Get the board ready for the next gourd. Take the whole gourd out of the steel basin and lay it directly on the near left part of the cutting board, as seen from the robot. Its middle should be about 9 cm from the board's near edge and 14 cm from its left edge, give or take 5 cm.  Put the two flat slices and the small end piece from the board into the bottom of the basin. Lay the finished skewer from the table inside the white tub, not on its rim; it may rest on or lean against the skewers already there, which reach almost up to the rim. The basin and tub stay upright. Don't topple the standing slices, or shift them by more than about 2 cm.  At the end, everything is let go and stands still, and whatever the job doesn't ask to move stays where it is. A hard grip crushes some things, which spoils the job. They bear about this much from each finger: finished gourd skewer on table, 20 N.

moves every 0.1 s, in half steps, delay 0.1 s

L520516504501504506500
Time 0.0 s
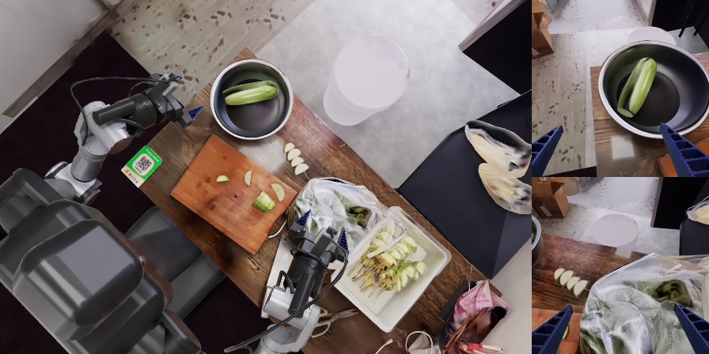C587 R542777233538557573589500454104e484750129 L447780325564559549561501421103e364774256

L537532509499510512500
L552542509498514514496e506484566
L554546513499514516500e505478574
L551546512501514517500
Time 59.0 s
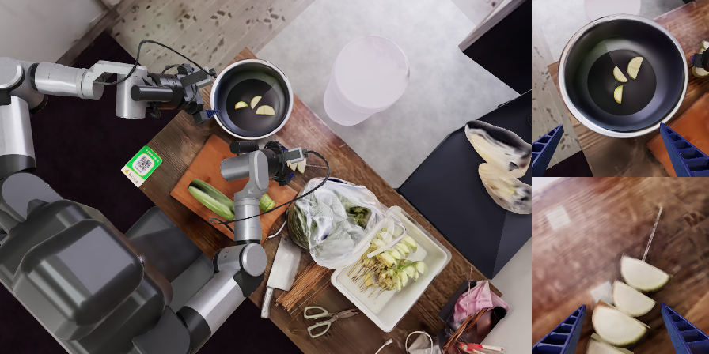C587 R522831278555582515526500403077e483749207 L461784323558579520532500405102e357721310

R505500496499502498495
R502500499500500500493
R500500500500500500493
R500500500500500500493
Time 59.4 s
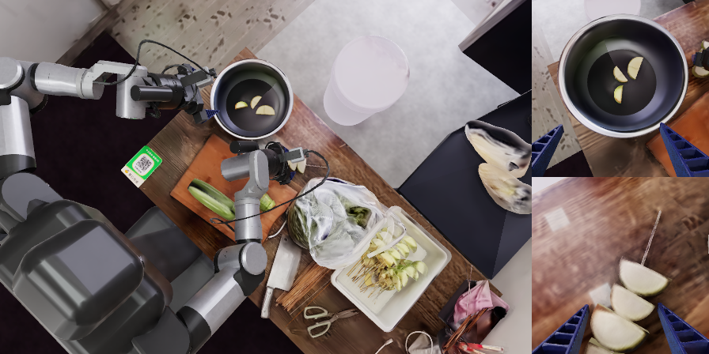C587 R522832278556582515526500403069e483749208 L461784323558579520532500405102e357721310

R502500499500500500493
R502500499500500500493
R502500499500500500493
R502500499500500500493
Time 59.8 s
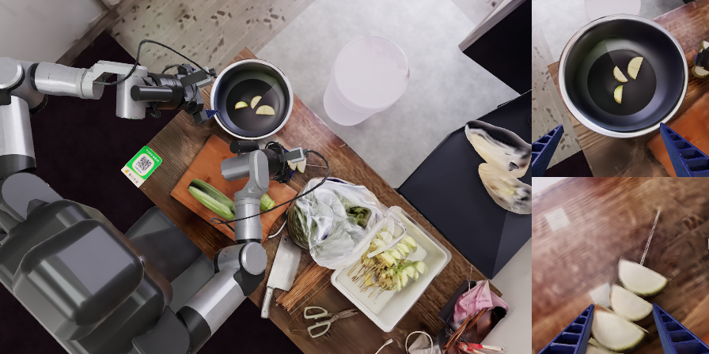C587 R522832278556582515526500403060e483749208 L461784323558579520532500405102e357721310

R500500500500500500493
R500500500500500500495
R500500500500500500495
R496474502500500500506
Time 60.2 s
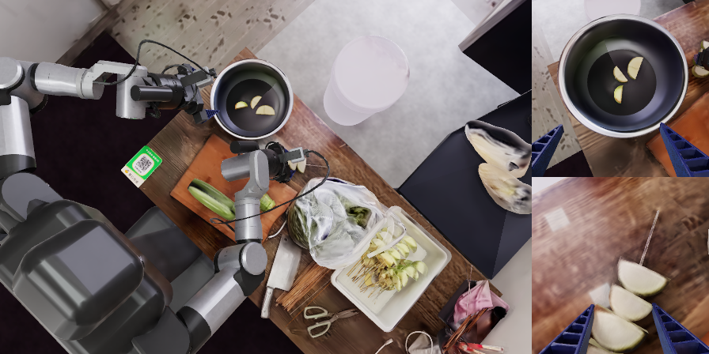C587 R522832278556582515526500403059e484749207 L461784323558579520532500405102e357721310

R495446504
R500416504502498499500
R503398501502494499500
R503434501
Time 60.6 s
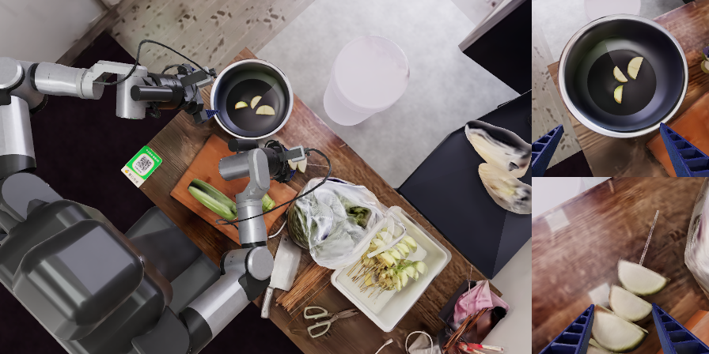C587 R522819277556582514527499404059e488747205 L461784323558579520532500405102e357721310

R498478505
hold
hold
hold
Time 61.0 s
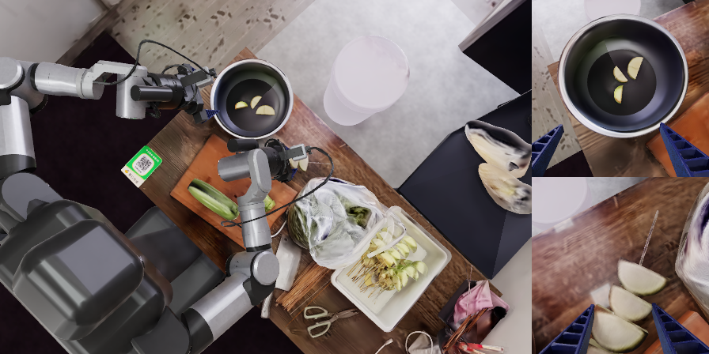C587 R522814278556581516528500404059e492745203 L461784323558579520532500405102e357721310

R511478486
R522456477
R541434464500494500500
R548426452501490502500
R558428440502492499500
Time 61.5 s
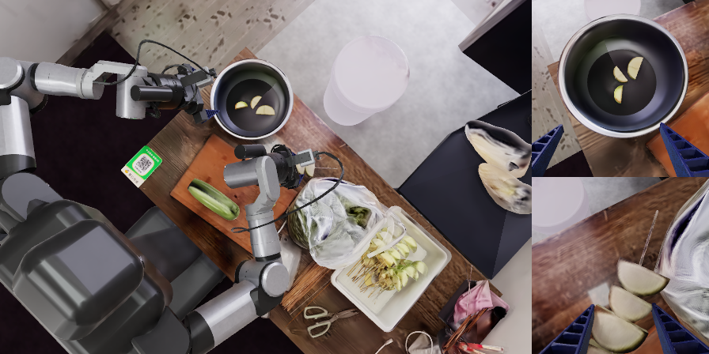C587 R528804271555582517531499405059e498742197 L461784323558579520532500405102e357721310

R560434439502492499500
R554452445502492499500
R548464452
R541472455501494502500
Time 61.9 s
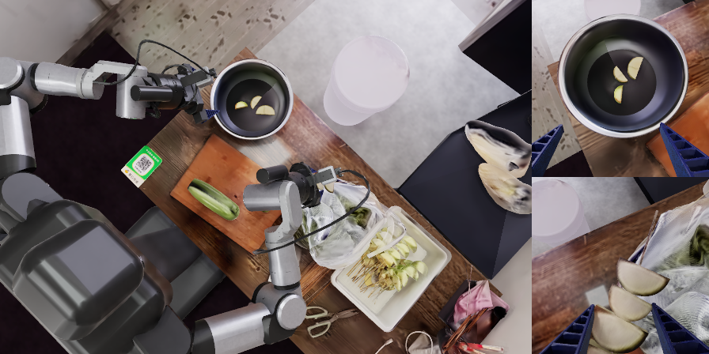C587 R540792259554582520536499407059e507737183 L461784323558579520532500405102e357721310

R530478473
R531482471502498499500
R537482461502494499500
R549478449500496500500e518468443
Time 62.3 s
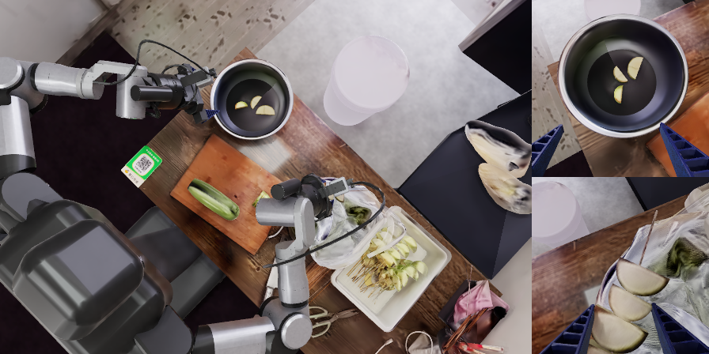C587 R547788251553582523540500408058e511734174 L461784323558579520532500405102e357721310

R529484471e511476466
R532486470501496497500
R539486460502494499500
R552484445500496500500
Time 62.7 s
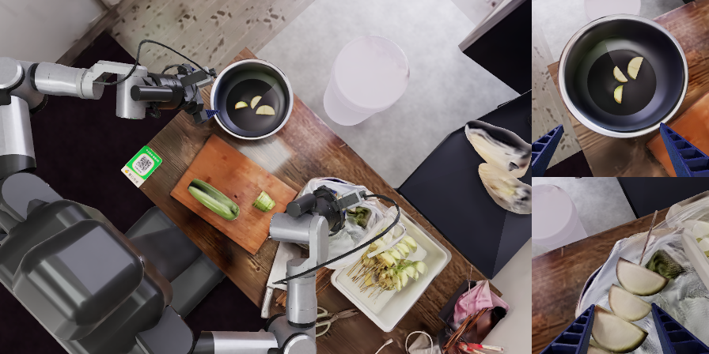C587 R555785243552582525543500410058e513729165 L461784323558579520532500405102e357721310

R532488470
R533492467500498500500
R541492459
R556488444500498500500
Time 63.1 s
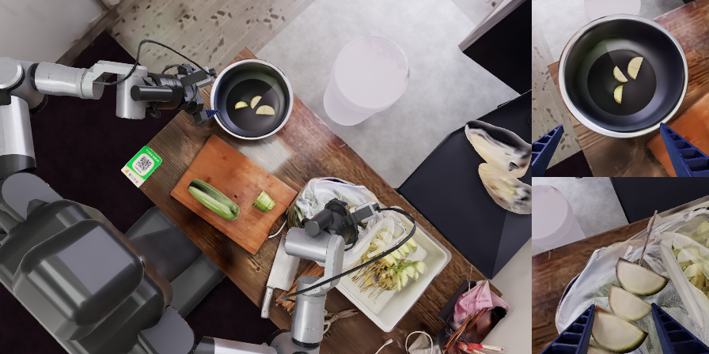C587 R563782235551582526546500411058e514725156 L461784323558579520532500405102e357721310

R533492465
R534494465502498499500
R543496459502494499500
R556494444499496498500
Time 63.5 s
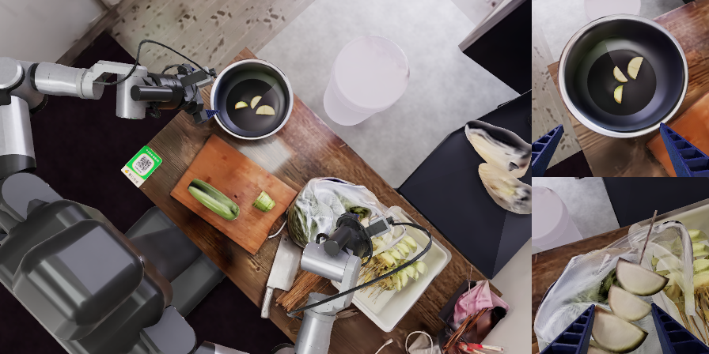C587 R571781227550582528549500413058e513721149 L461784323558579520532500405102e357721310

R534496465
R534500465
R542504457501496502500
R553504443500496500500
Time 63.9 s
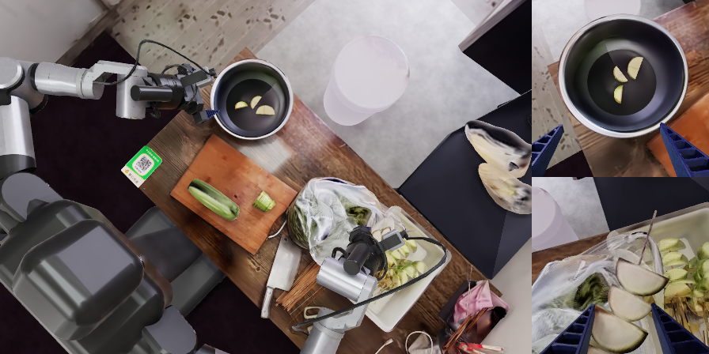C587 R579781218549582530552500415058e512718145 L461784323558579520532500405102e357721310

R536500464e495504489
R534508465502500499500e495510494
R541516459503496501500
R549522444500496500500
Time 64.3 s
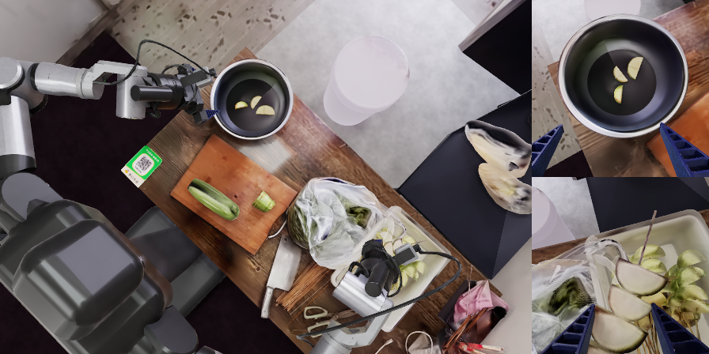C587 R587782210548582532555500416058e511718142 L461784323558579520532500405102e357721310

R533510467
R528524470501500502500
R534538469501496502500
R540546458500498500500
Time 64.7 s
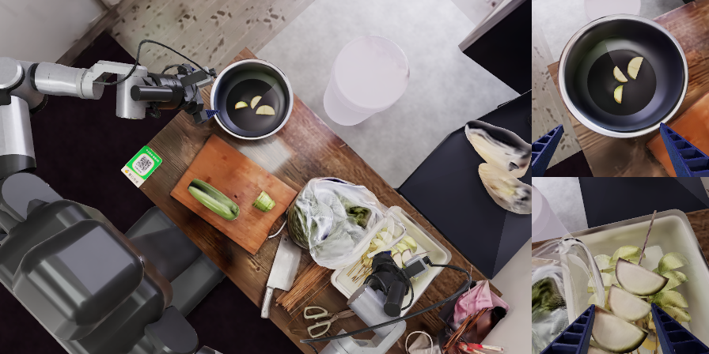C587 R594786202547582533558499418058e511720142 L461784323558579520532500405102e357721310

R531548471502498499500
R519548480503498501500
R512540488
R509526491500500500500
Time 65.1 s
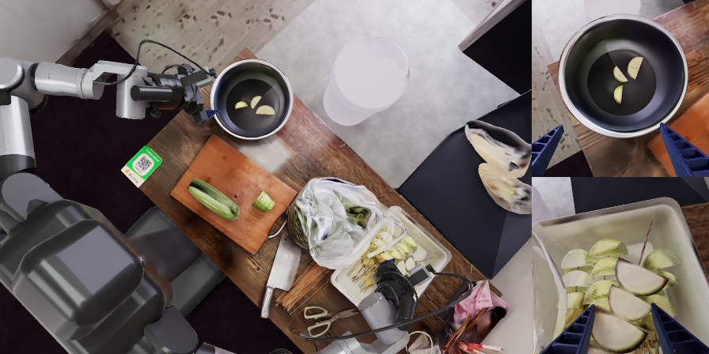C587 R600796196546582534560500420058e511724146 L461784323558579520532500405102e357721310

R505522498
R504522500
R501522502
R501516502
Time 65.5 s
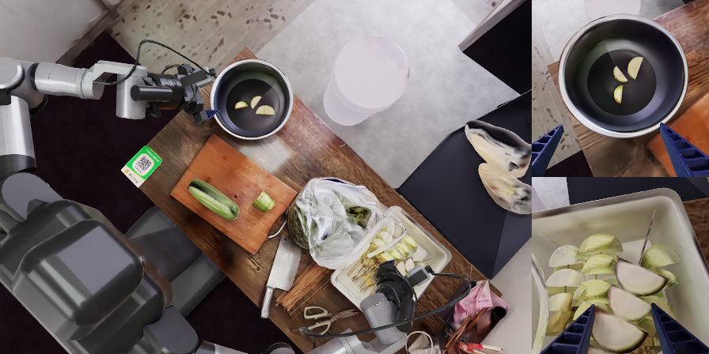C587 R601801195546582534560499420058e511727148 L461784323558579520532500405102e357721310

R501514502
R503512501
R501512502
R499512503
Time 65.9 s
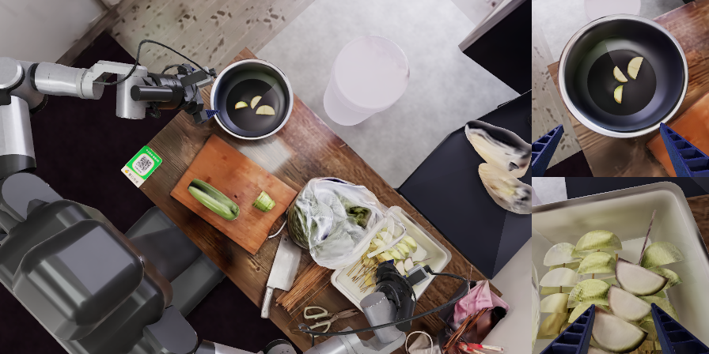C587 R601803195546582534560499420058e511728149 L461784323558579520532500405102e357721310

R499512503
R498508501500498500514
R499504503500498500513
R501502502500500500507
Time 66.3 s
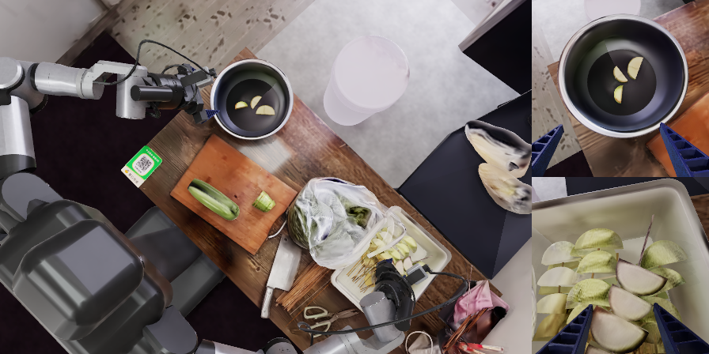C587 R601805195546582535561499421066e511729150 L461784323558579520532500405102e357721310

R501502502
hold
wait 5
R488480492
R477460484
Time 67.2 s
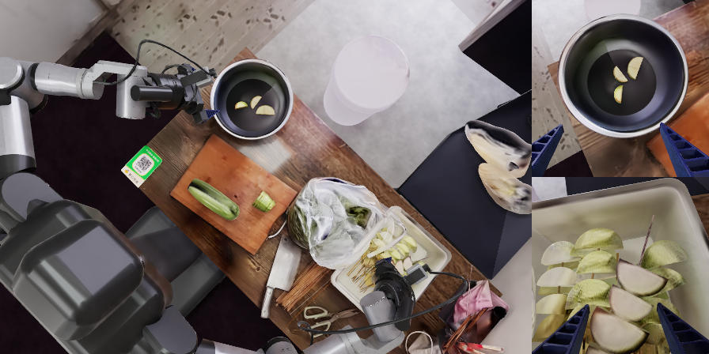C587 R601804195546582535561500420070e510728149 L461784323558579520532500405102e357721310

R467438471500498500515
R459426468500498500515
R456418465497498499527
R453416469498498501520
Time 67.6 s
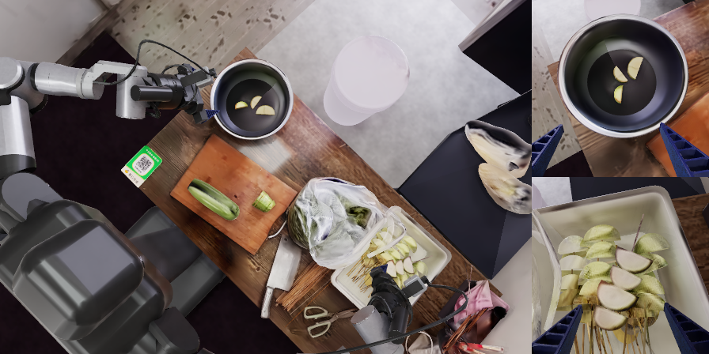C587 R594791189546582535560500420088e508720135 L461784323558579520532500405102e357721310

R471452480500498500511
R490488493
R495502498
hold
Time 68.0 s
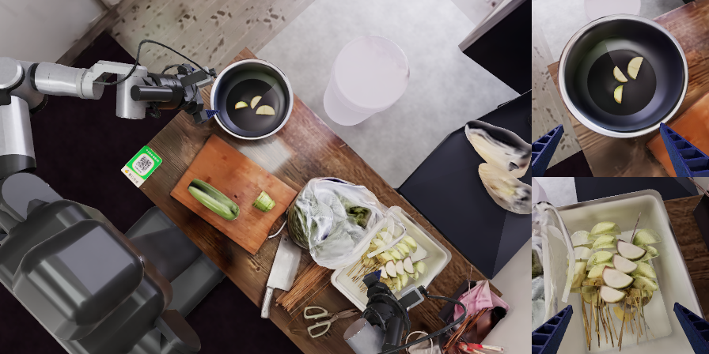C587 R589783186546582535561500420103e505711128 L461784323558579520532500405102e357721310

hold
hold
hold
hold
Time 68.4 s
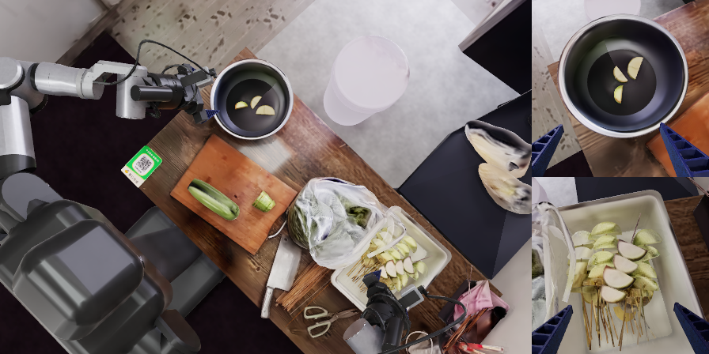C587 R589783186546582535561500420103e505711128 L461784323558579520532500405102e357721310

hold
hold
hold
hold
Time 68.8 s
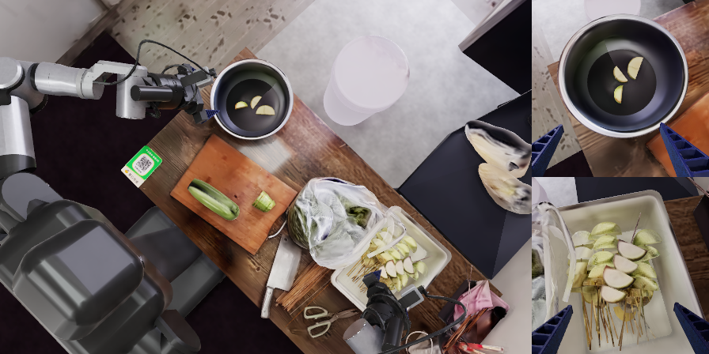C587 R589783186546582535561500420103e505711128 L461784323558579520532500405102e357721310

hold
hold
hold
hold
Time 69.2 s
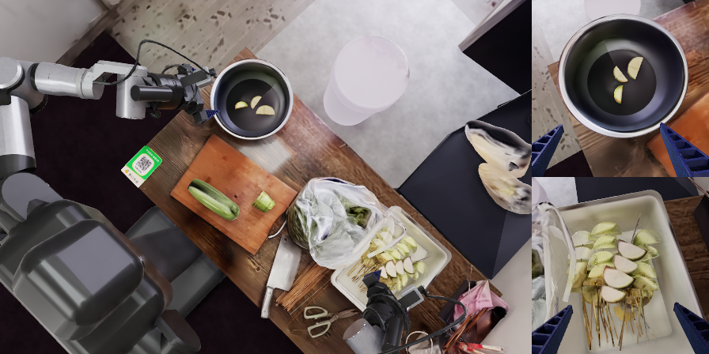C587 R589783186546582535561500420103e505711128 L461784323558579520532500405102e357721310

hold
hold
hold
hold
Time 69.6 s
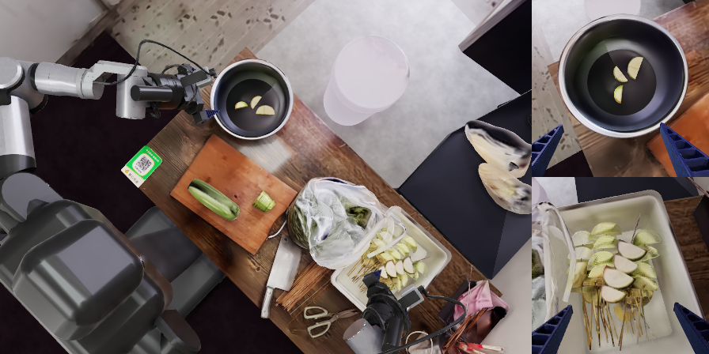C587 R589783186546582535561500420103e505711128 L461784323558579520532500405102e357721310

done
